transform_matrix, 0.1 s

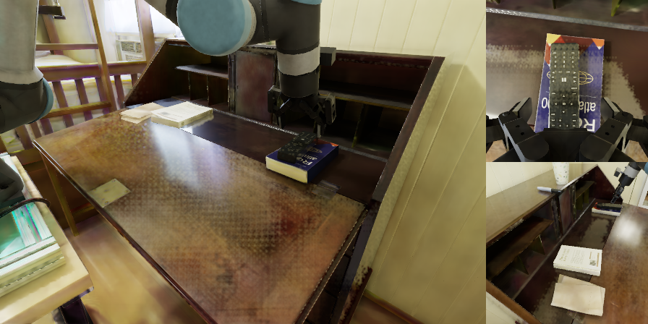R 559 -396 94, 38 6 -92, 17 -99 0, 84. Camera 70 -665 294, 65 59 -47, 68 -73 2
matrix: 0.911 0.170 0.376 0.559 0.158 -0.986 0.061 -0.396 0.381 0.004 -0.925 0.094; gripper: 0.084

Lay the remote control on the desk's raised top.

matrix: 0.916 0.151 0.372 0.563 0.138 -0.988 0.063 -0.393 0.377 -0.006 -0.926 0.077; gripper: 0.064
